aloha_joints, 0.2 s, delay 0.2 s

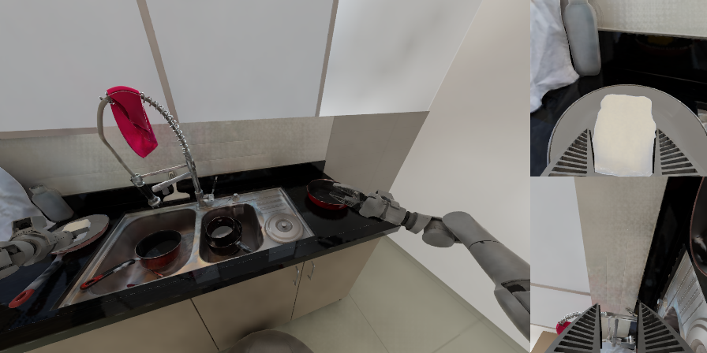R joints -31 -49 1 -56 84 -73 57, 590 -283 181, 58 81 9, 18 -1 -98, 45. L joints 78 54 -40 -82 -63 34 10, 465 832 41, 67 51 -54, 61 -80 0, 76. Base. Camera 51 26 559, 87 0 -50, 0 -100 0
[1.358, 0.942, -0.706, -1.439, -1.106, 0.602, 0.174, 0.64, -0.548, -0.858, 0.010, -0.969, 1.462, -1.273, 0.997, 0.37, 0.000, 0.000, 0.000]

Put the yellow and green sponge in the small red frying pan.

[1.342, 0.933, -0.674, -1.412, -1.090, 0.570, 0.161, 0.32, -0.548, -0.858, 0.010, -0.969, 1.462, -1.273, 0.997, 0.38, 0.000, 0.000, 0.001]
